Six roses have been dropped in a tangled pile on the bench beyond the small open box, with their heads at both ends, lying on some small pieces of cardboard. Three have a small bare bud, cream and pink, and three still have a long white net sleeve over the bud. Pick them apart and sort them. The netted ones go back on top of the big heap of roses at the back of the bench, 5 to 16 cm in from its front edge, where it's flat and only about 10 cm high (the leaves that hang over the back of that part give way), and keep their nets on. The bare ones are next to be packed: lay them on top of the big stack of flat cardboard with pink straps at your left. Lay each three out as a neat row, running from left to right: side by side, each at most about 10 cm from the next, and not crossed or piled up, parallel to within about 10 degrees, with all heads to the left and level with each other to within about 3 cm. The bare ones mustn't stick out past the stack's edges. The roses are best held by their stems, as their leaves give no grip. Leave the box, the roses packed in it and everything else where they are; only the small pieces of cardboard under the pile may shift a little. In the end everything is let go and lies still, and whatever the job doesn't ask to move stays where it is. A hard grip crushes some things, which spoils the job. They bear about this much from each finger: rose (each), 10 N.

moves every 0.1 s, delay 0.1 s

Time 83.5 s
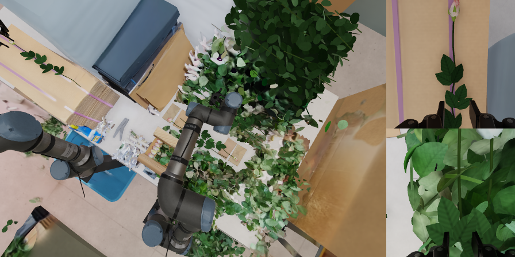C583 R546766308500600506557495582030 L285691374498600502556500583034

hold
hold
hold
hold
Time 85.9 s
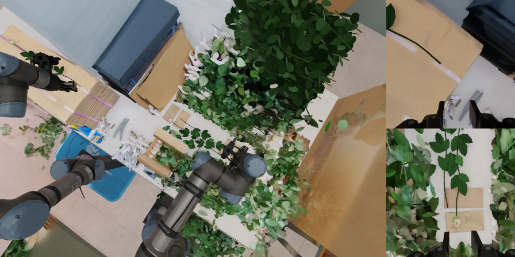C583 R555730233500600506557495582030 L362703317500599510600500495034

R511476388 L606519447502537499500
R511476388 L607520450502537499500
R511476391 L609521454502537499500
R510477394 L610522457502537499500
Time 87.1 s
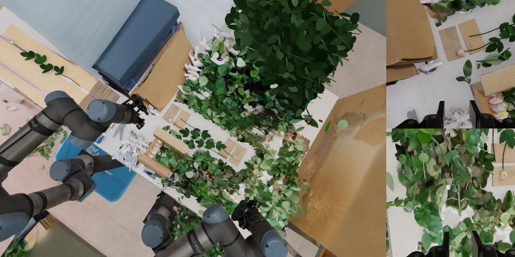C583 R561719181500600506557495582030 L438717288513599509559500419034

R500500502 L613523461501537497500
R500500503 L612525461501537497500
R500500503 L611530463501537497500
R500500503 L610535464501538497500
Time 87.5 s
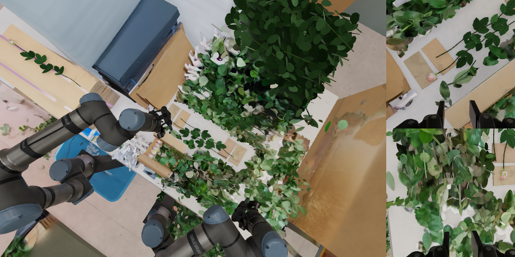C583 R561719181500600506557495582030 L468723278518598505528500404034

R500500503 L607542466500538497500
L605549468500538497500
L602557471500538497500
L599564473500538497500
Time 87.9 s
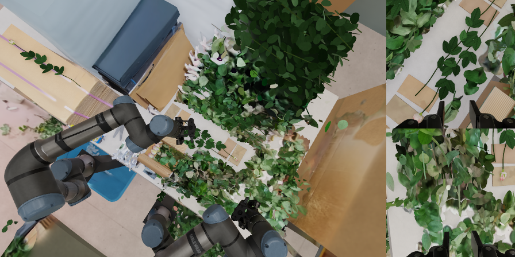C583 R561719181500600506557495582030 L491732271521598500501500400034

L594571476500538497500
L590577478499538497500
L583581481499537497500
L578582484499536498500
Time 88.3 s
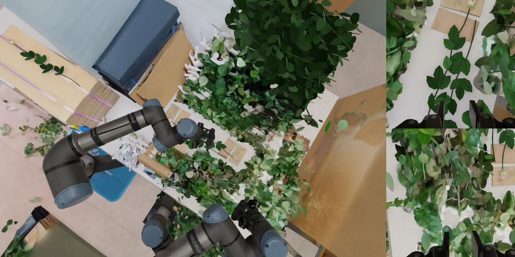C583 R561719182500600506557495582030 L516751265522597492466500406034

L564572487499530498500
L552561489499525498500
L535542492499517499500
L521526495499510499500
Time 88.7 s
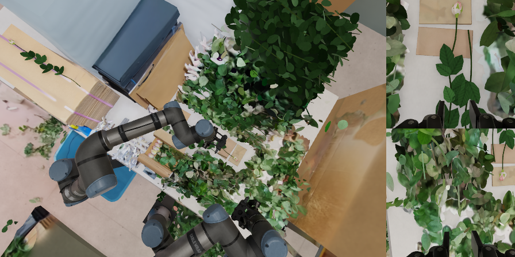C583 R561719181500600506557495582030 L531767263521597486444500417034

L512514497500506500500
L506507498
L503504498
L501502499
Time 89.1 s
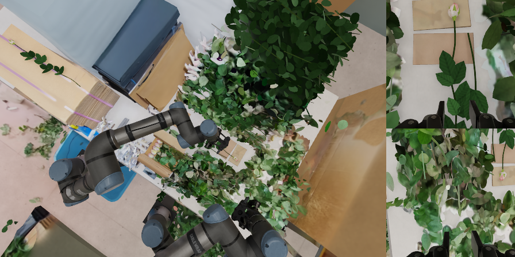C583 R561719181500600506557495582030 L534770262520597485440500420034

hold
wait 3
L501507499
L502513498
L505528495
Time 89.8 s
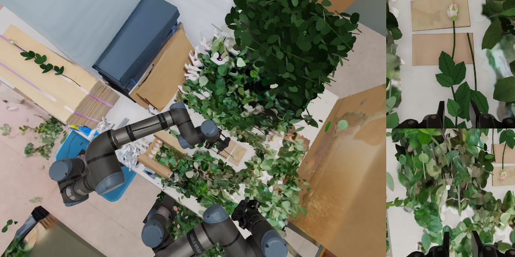C583 R561719181500600506557495582030 L534771262520597485440500420034

L507540493
L508546492
L508548492
L508545493
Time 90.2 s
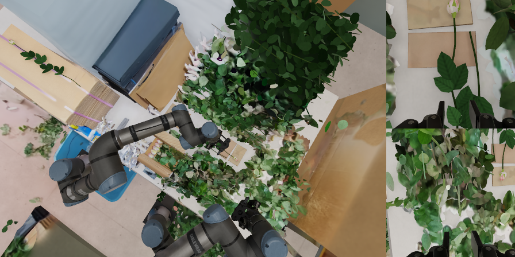C583 R561719181500600506557495582030 L536779260520597485440500420034

L507542493
L506534494
L505528495
L504522496
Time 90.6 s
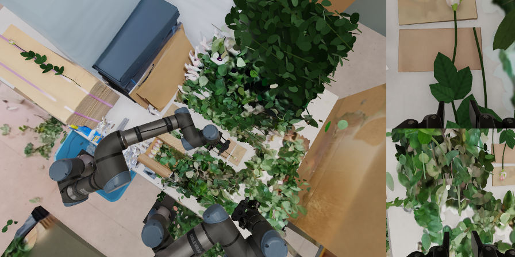C583 R561719181500600506557495582030 L538789259520597485440500420034

L503518497
L502513498
L502509499
L501505500500500500487
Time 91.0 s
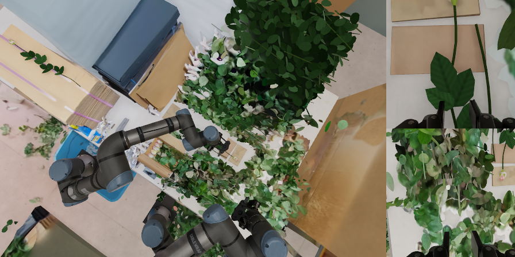C583 R561719181500600506557495582030 L539794258520597485440500420034

L501503500500500500487
L501502500500500500487
hold
L500500500500500499492
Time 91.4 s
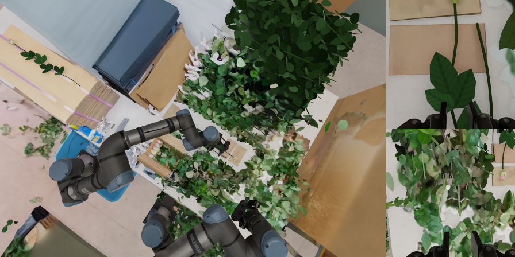C583 R561719181500600506557495582030 L539794258520597485440500420021

hold
hold
hold
hold
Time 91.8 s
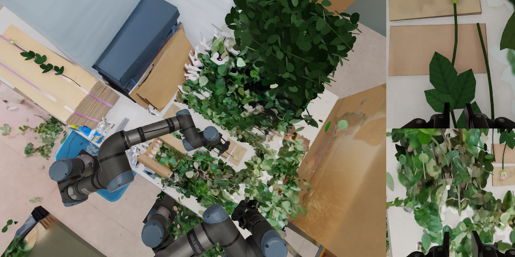C583 R561719181500600506557495582030 L539795258521597485440500420021

hold
L500498501
L501498501
hold
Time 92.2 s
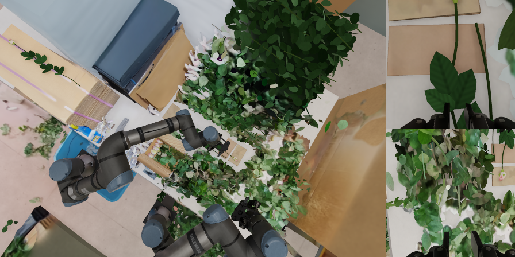C583 R561719181500600506557495582030 L539795258521597485440500420021

hold
hold
L501494501
L500488500
L500479500
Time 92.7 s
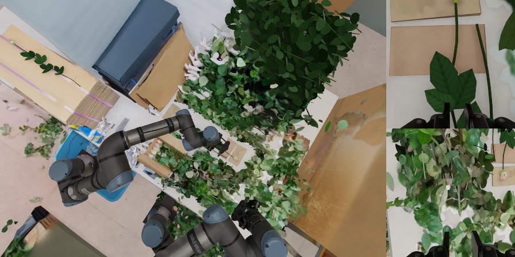C583 R561719181500600506557495582030 L539794258521597485440500420021

L500469500
L500451500
L500437500
L500427500
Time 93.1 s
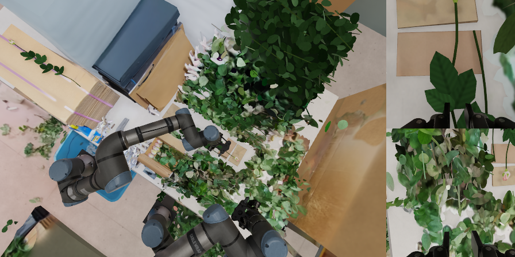C583 R561719181500600506557495582030 L539785258521597485440500420021

L500422500
L500432500
L499442500
L499461500
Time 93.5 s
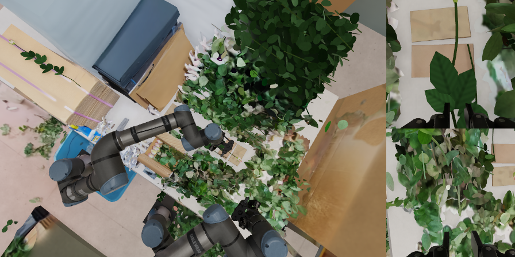C583 R561719181500600506557495582030 L539770258521597485440500420021

L499476500
L500487500
L500493500
L500497500
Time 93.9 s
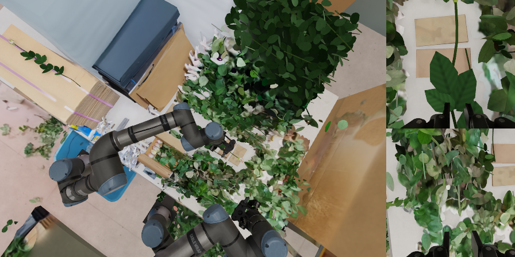C583 R561719181500600506557495582030 L539762258521597485440500420021

hold
hold
L500502500
L500503499
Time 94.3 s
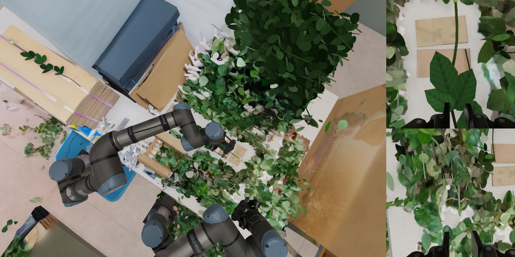C583 R561719181500600506557495582030 L539761258521597485440500420021

L500503499
L500503499
L500502499
hold
hold
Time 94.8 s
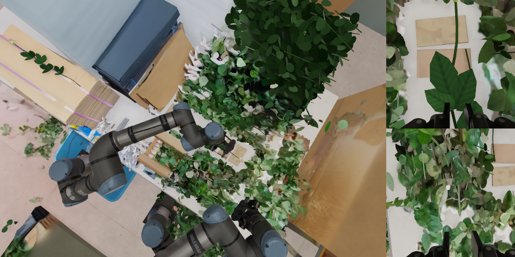C583 R561719181500600506557495582030 L539761258521597485440500420021

hold
L499489498500498501500
L498477497500497501500
L492451496500492500500
L486427495500487500500
L467414499500475499500
L450409504500465499500
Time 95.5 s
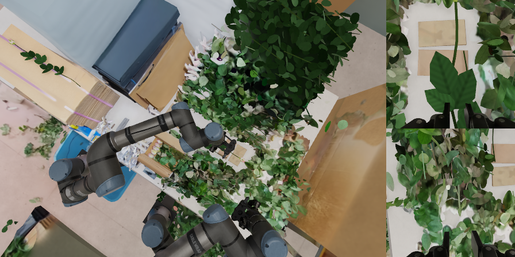C583 R561719181500600506557495582030 L537752257521597486445500417021

L431421511500454500500
L417434518500447500500
L408445522500442500500
L403453524500440499500
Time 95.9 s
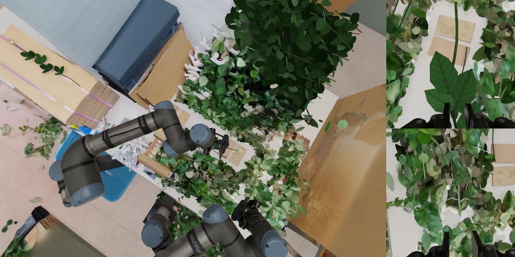C583 R561719181500600506557495582030 L523733259524597494476500403021

L400457526500439499500
L399460526500439499500
L397462527500439499500
L396463528501439499500
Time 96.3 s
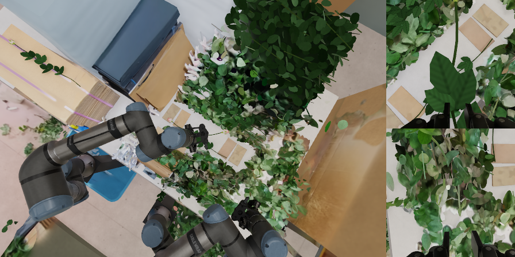C583 R561719181500600506557495582030 L496721265524597508532500405021

L394465529501438499500
L391467529501438500500
L388470530501438500500
L385472531500439500500
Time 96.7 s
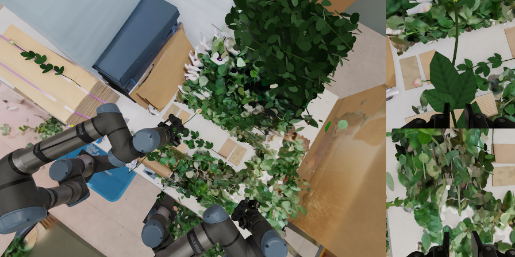C583 R561719181500600506557495582030 L471712272517597519575500434021

L383476532500440500500
L382479532501441500500
L381483532501442500500
L381486532501443500500
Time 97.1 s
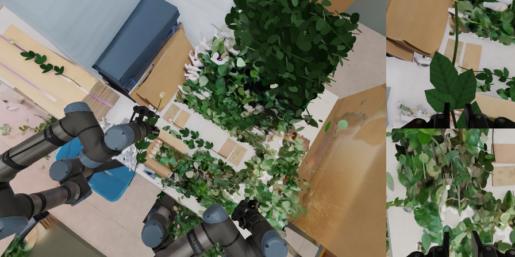C583 R561719181500600506557495582030 L446707279507597525596500472021

L380489533501445500500
L380491533501446500500
L380493533500447500500
L380494533500448500500
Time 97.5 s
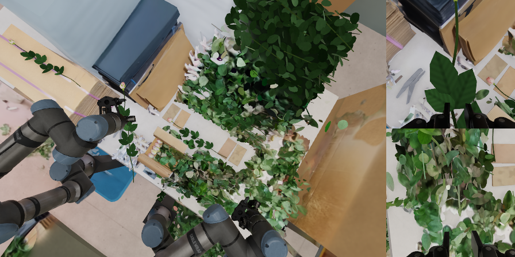C583 R561719181500600506557495582030 L414704288493596526597500524021

L381495535500452500500
L382496537500455500500
L384497541500460500500
L385498544500464500500
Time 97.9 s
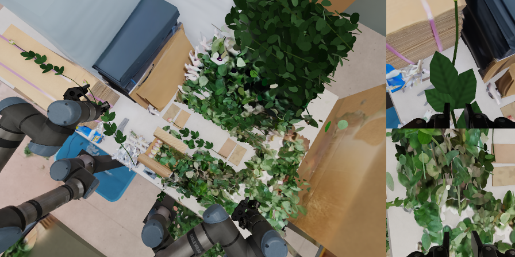C583 R561719181500600506557495582030 L389702296485596522583500556021

L387499548500469500500
L388500551500474500500
L390501555500480500500
L392502558500485500500
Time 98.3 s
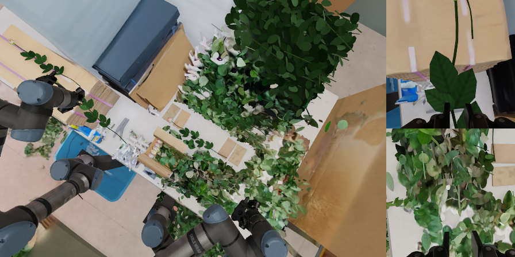C583 R561719181500600506557495582030 L359702310479596516562500578021

L394503562500490500500
L395504565500494500500
L396506567500497500500
L396505569
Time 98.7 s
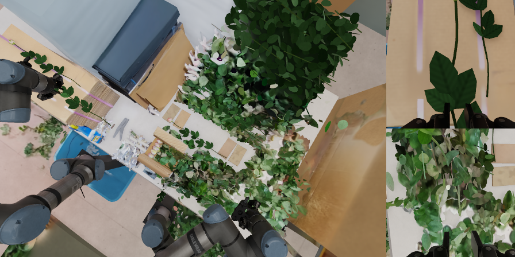C583 R561719181500600506557495582030 L337703323478596514556501583021

L397505570
L397505570
L397505570
L396505570
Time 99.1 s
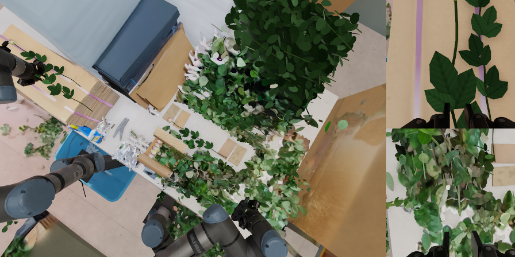C583 R561719181500600506557495582030 L312704339478597514556501583021

L403508565
L411511560
L430522547
L448532535
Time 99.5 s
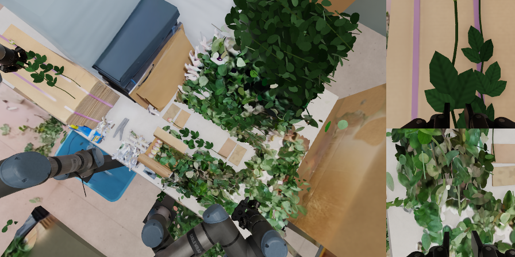C583 R561719181500600506557495582030 L287707357478596514556500583021

L465537523
L477540514
L487536508
L492530504
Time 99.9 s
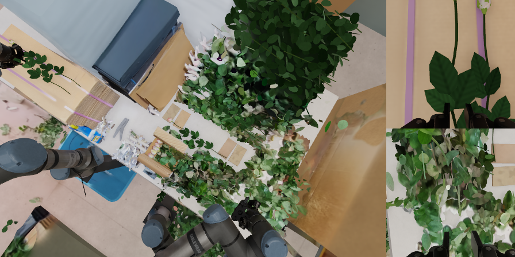C583 R561719181500600506557495582030 L279715362478596515556500583021

L496521502
L497514501
L498509500500500500514
L499506500500500500514
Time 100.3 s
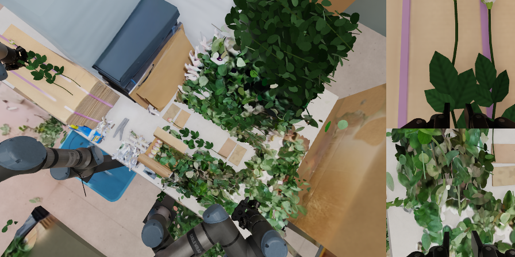C583 R561719181500600506557495582030 L278720363478596515556500583021

L499503500500500500514
L499502500500500500514
L499501500500500500508
hold
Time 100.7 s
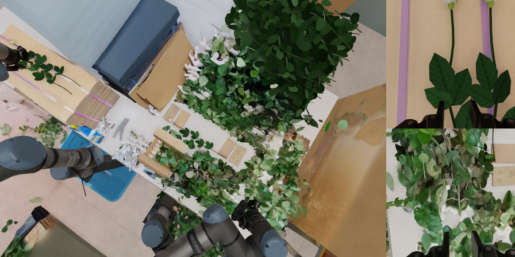C583 R561719181500600506557495582030 L278721363478596515556500583035

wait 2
L502490498
L505478497
L517457489
L528437483
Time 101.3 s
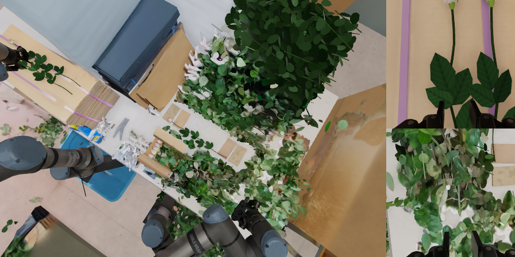C583 R561719181500600506557495582030 L279719362478597514556501583034

L552443469500500499500
L571455458499500498500
L586470448
L596482442498500497500
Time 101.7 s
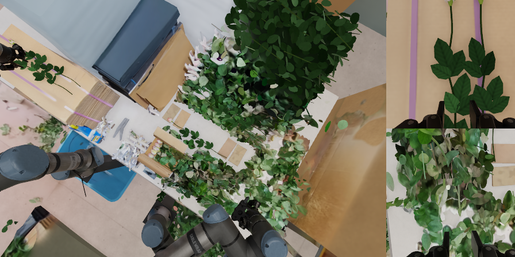C583 R561719181500600506557495582030 L291706355479597514556500583034

L601490438498500497500
L603494437498500496500
L603496436498500496500
L604497436498500496500
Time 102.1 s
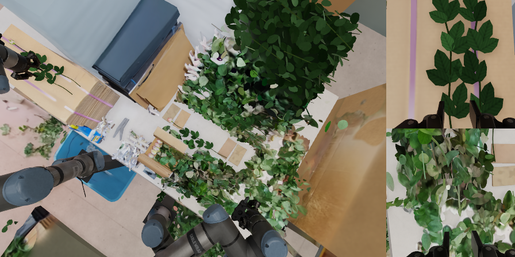C583 R561719181500600506557495582030 L316704340482598512556500583034

L605498438497501497500
L606500439497501497500
L607502442497501497500
L608503445497500497500
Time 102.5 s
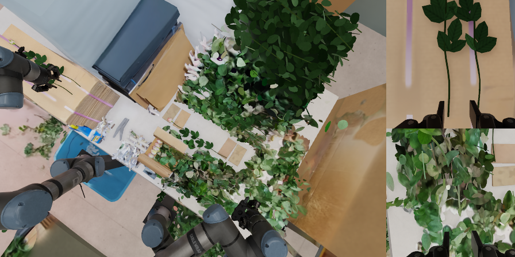C583 R561719181500600506557495582030 L338704328484598510556500583034

L610506449498500496500
L612508453498500496500
L613510458498500496500
L615512462498500496500
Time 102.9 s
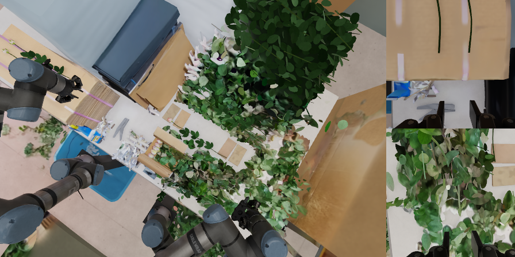C583 R561719181500600506557495582030 L368706315488599508556500583034

L616514466498501497500
L617516469498501497500
L618518473498501497500
L618519475498500496500
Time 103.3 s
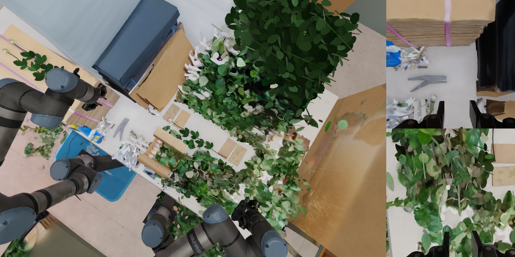C583 R561719181500600506557495582030 L396709307490599506556500583034

L618520476498500496500
L618521476498500496500
L619521477498500496500
L619522477497500496500
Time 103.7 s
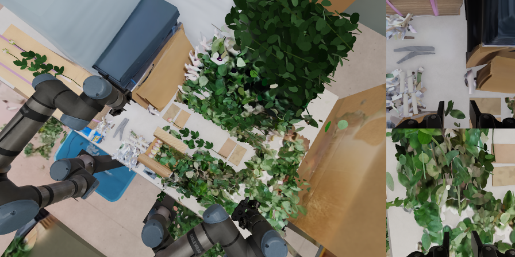C583 R561719181500600506557495582030 L424715302494600504556500583034

L618525476497501496500
L617529475498501497500
L612539474498501497500
L608547473498500497500
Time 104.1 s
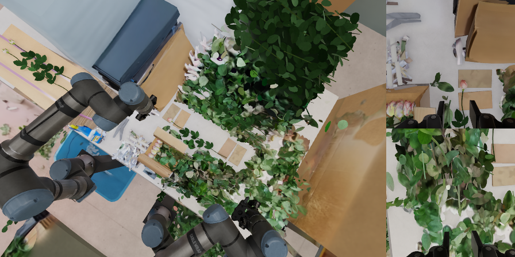C583 R561719181500600506557495582030 L448720298496600502557501582034

L600559471
L594569470
L583580469
L575588468
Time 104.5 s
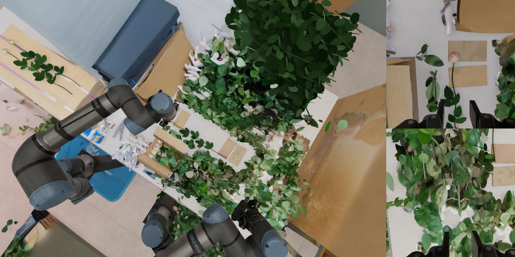C583 R561719181500600506557495582030 L476736291498600500557501582034

L565593469
L557595469
L546582474
L536570478
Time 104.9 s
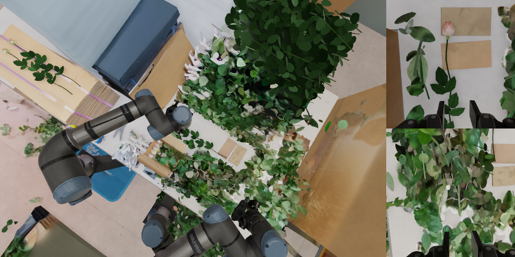C583 R561719181500600506557495582030 L491758284499600501557500583034

L523548484
L514530489
L508516493
L504508496
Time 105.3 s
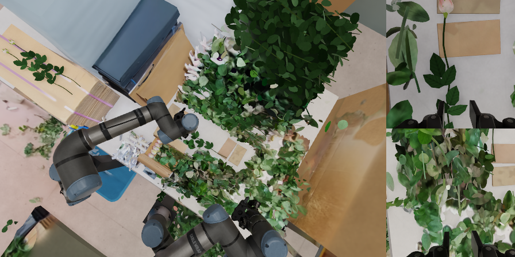C583 R561719181500600506557495582030 L496769280499600501556500583034

L502504497
L501501498
hold
hold
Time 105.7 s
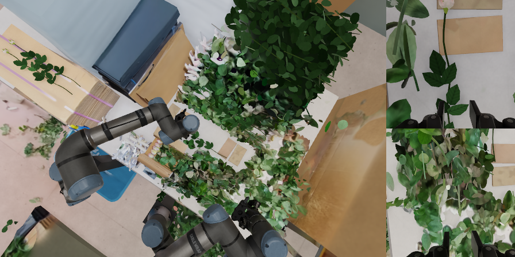C583 R561719181500600506557495582030 L497770280499600500557500582034

hold
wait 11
L499508498
L497515497
L494529493
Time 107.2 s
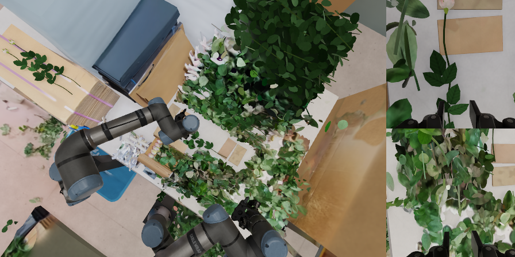C583 R561719181500600506557495582030 L497770280499600501557500582034

L491542490
L491549489
L491552490
L493550492
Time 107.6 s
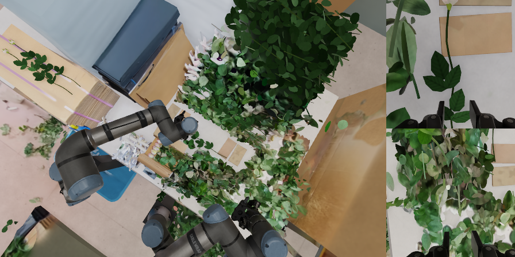C583 R561719181500600506557495582030 L495779278499600501556500583034

L495546494
L497539496
L498532497
L499526497
